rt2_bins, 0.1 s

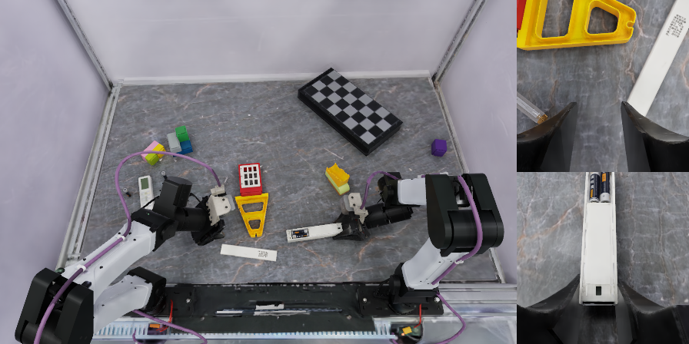R 181 -165 19, -10 90 -42, 99 11 0, 29. L 181 144 56, 23 -70 -68, -95 -31 -1, 41. Camera -164 13 955, 49 3 -87, 0 -100 -3

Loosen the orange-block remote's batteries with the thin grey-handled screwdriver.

0 128 128 128 128 128 128 225 133 129 129 126 127 142 141
